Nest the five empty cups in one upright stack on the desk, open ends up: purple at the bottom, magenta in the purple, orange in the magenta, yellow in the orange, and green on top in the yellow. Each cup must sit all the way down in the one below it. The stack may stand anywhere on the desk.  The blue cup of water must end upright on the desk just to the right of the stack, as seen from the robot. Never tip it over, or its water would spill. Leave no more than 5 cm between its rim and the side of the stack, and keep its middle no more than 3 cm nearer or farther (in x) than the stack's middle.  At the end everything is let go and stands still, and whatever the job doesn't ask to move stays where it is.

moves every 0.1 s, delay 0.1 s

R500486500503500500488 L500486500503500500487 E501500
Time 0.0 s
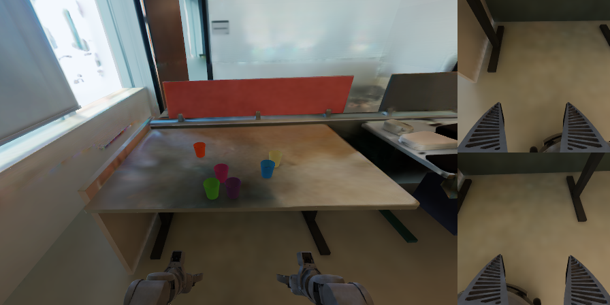C532 R561714345499586551600502499119e553608225 L451715345500587550600500500118e439609227 E500533

R500472501505500500488 L500472501505500500487
R501459500507500500494 L499459500507500500494
R501452500509500500500 L499451500509500500500
R502448501510500499500 L498448500510500500500
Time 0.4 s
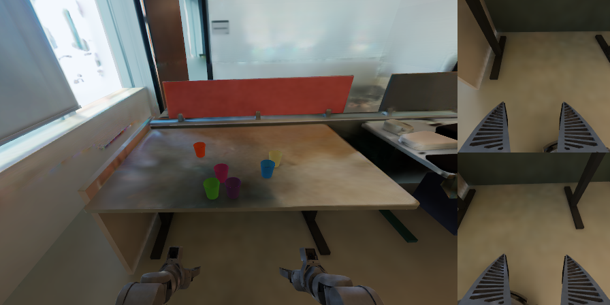C532 R562701347499581558600502499106e553607219 L451702347499582557600500500104e439608221 E500533

R503446502510500499500 L497446501510500500500
R504445505510500499500 L496445504510500500500
R505445506510500499500 L495444506510500500500
R507444508510500500500 L495444507510500500500
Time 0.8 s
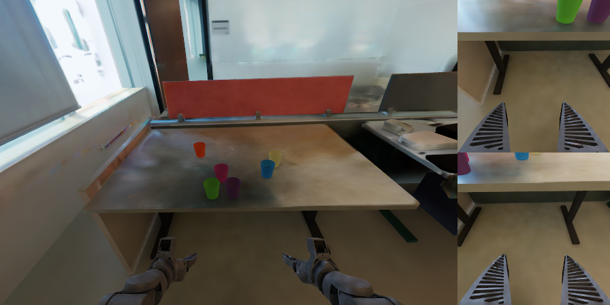C532 R563678349500572569600501499106e553604209 L449679349499573569600501500104e439605210 E500533

R509444510510500500500 L495444508510500500500
R510445512510500499500 L494445510510501499500
R509445512510500500500 L493444512510501499500
R509445514510500500500 L493445513510500500500
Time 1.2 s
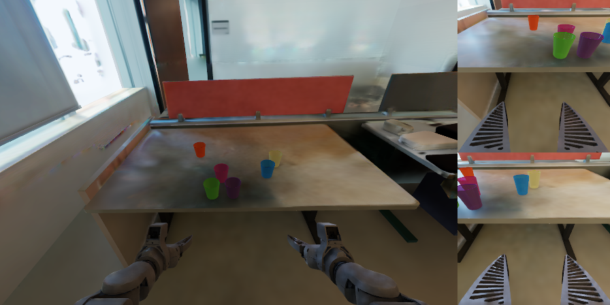C532 R565658353500563578600500499106e554603205 L447659353500564577600500500104e438603205 E500533

R509446515510500500500 L494446514510500500500
R510447517510499500500 L492446516510500499500
R511445519510499500500 L491445517510500499500
R510450519509500500500 L493451517509500500500
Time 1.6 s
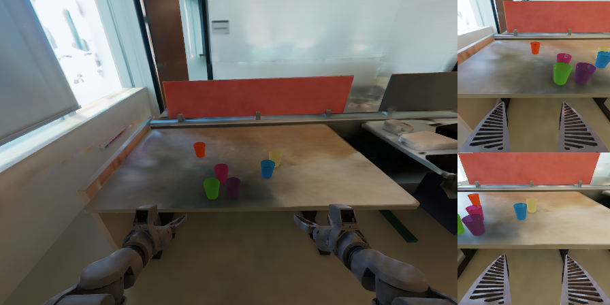C532 R570634360500550587600500499106e556604206 L443635360500551586600500500104e436602205 E500533

R509456517508500500500 L494457516508501500500
R505475510505500500500 L497475510505501500500
R501491504 L500490504
R499497501 L502497501
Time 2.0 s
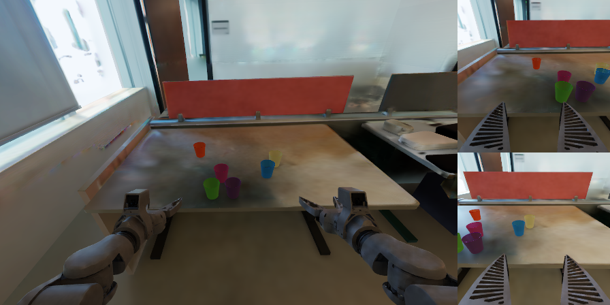C532 R573621365501542591600500499106e557605210 L441622364500543590600501500104e435603207 E500533

L502497501
L502497501
L502498501
hold
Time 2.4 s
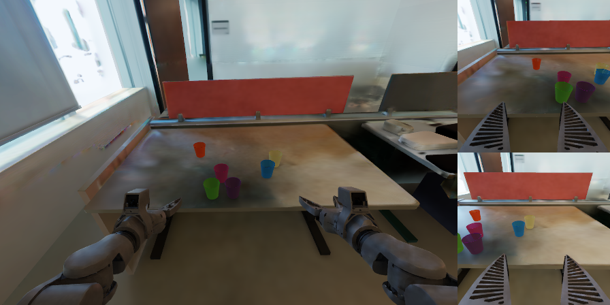C532 R573621365501542591600500499106e557605210 L441622364500543590600501500104e435603208 E500533

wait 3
B505500500
B510500500
B515500500
B519500500
B521500500
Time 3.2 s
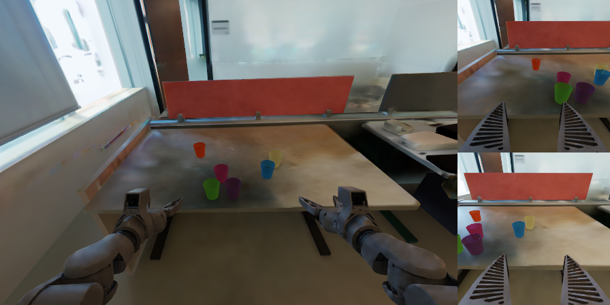C532 R573620366501542591600500499106e557605210 L441621365500543590600501500104e435603208 E500533

B522500501
B522500500
B523500500
B523500500
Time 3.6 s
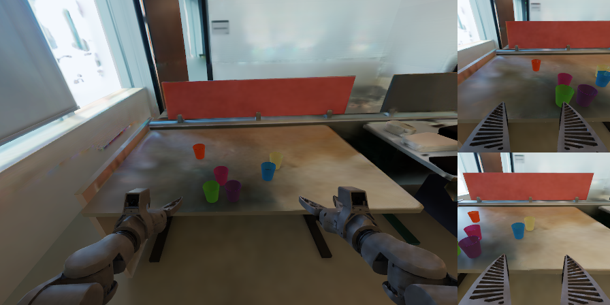C531 R573615368502542591600500498106e555600213 L441616369502543590600501498104e433598213 E500533

B523500500
B523500500
B522500500
B522500500
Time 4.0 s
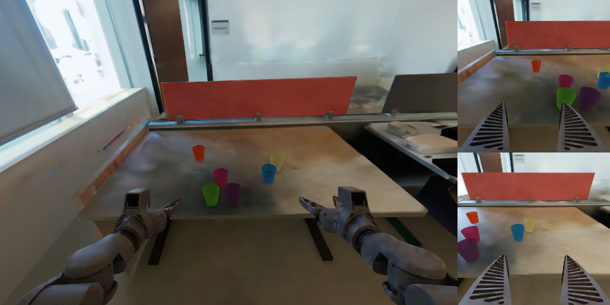C532 R576619362501542591600500498106e558604207 L443620363501543590600501498104e436602206 E500533

B522500500
B522500500
B522500500
B523500500
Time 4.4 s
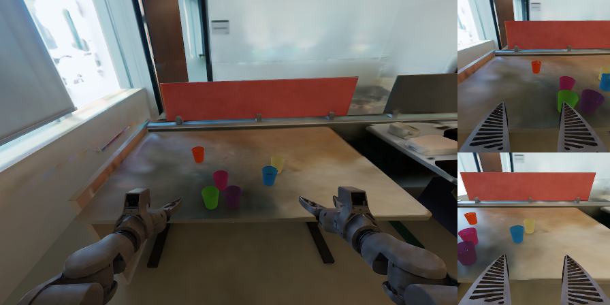C531 R573620367502542591600500498106e555605212 L441621368502543590600501498104e433603212 E500533

B523500500
B523500500
B523500500
B522500500
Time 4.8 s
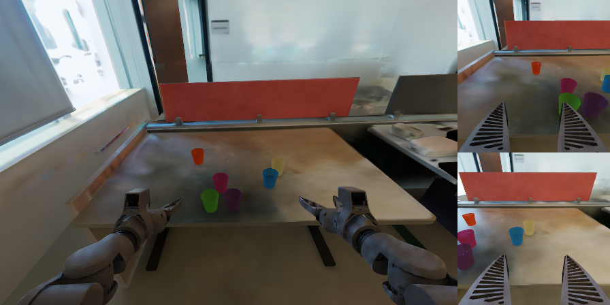C531 R574617367501542591600500498106e557602212 L442619368501543590600501499104e435600211 E500533

B522500500
B522500500
B522500500
B522500500
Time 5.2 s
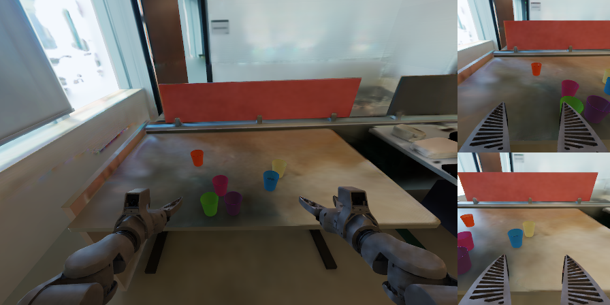C531 R573616366502542591600500498106e554601211 L441617368502543590600501498104e432599211 E500533

B522500500
B522500500
B523500500
B523500500
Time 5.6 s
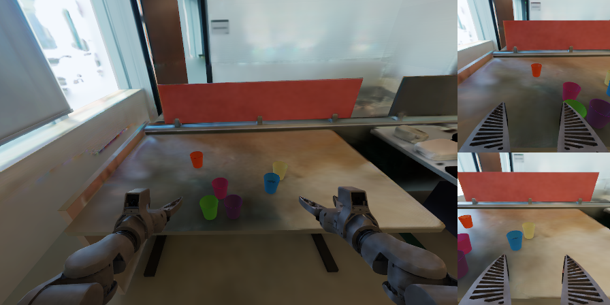C532 R576617365501542591600500499106e559602210 L444618365501543590600501499104e437600208 E500533

B523500500
B523501500
B522501500
B522500500
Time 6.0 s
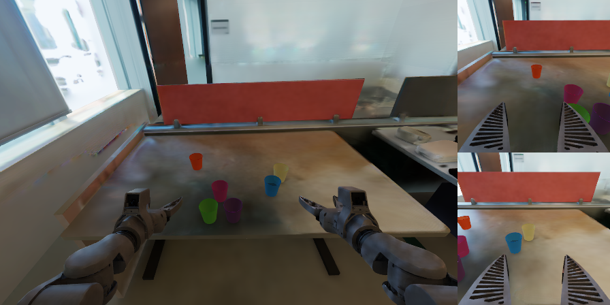C532 R574619367503542591600500497106e554604213 L442620370502543590600501497104e432602214 E500533

B522500500
B522500500
B522500500
B523500500
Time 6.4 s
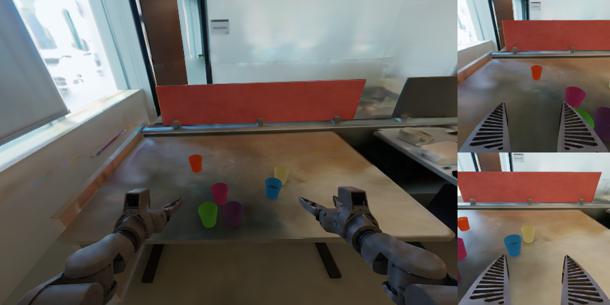C532 R573621367502542591600500498106e555606211 L441622368501543590600501498104e433604211 E500533

B523500500
B523501500
B522501500
B522500500
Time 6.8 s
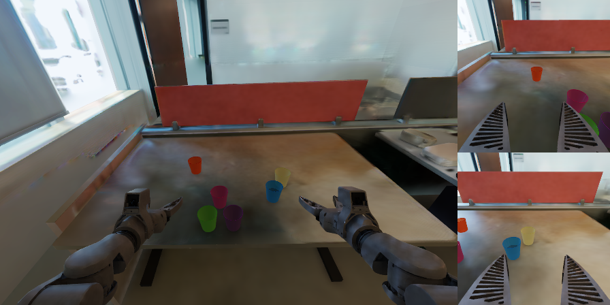C532 R574622366503542591600500497106e554607211 L442623369503543590600501497104e432605212 E500533

B522500500
B522500500
B522501500
B523501500
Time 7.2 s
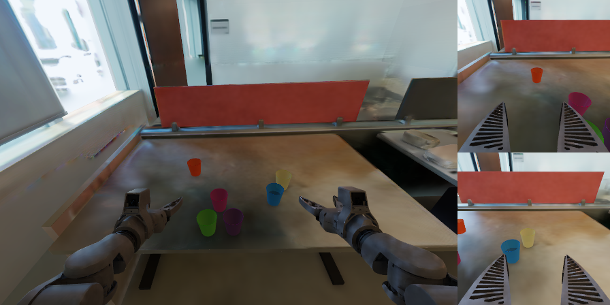C531 R574617370501542591600500499106e557602214 L442618370501543590600501499104e435600213 E500533

B523501500
B523501500
B523501500
B522501500
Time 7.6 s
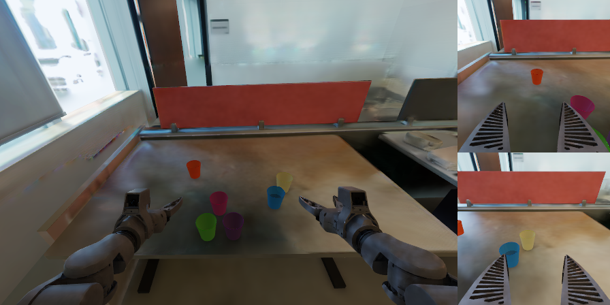C532 R573620366501542591600500499106e556605211 L441621367501543590600501499104e434603210 E500533

B522501500
B522501500
B522501500
B522501500
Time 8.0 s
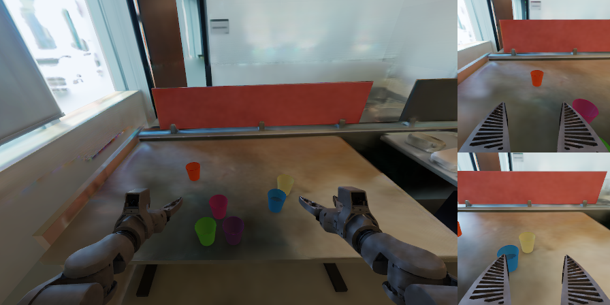C532 R573620367502542591600500498106e555605212 L441621369502543590600501498104e433603212 E500533

B522501500
B522501500
B522501500
B523501500
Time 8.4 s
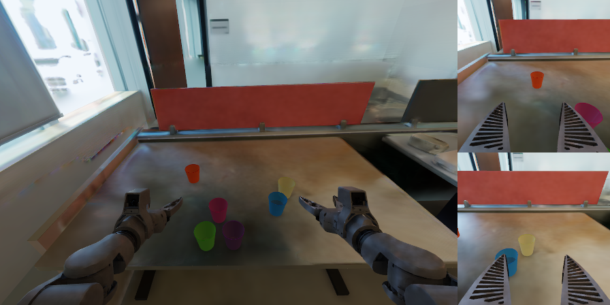C531 R576618366501542591600500498106e558603211 L444619367501543590600501498104e436601210 E500533

B523501500
B523501501
B518501501
B513501500
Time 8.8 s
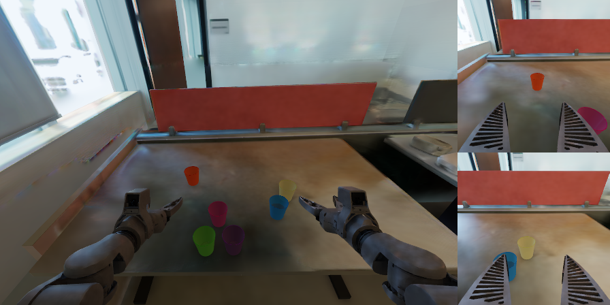C531 R570618366501542591600500498106e553603211 L438619367501543590600501499104e430601210 E500533

B508501500
hold
hold
hold
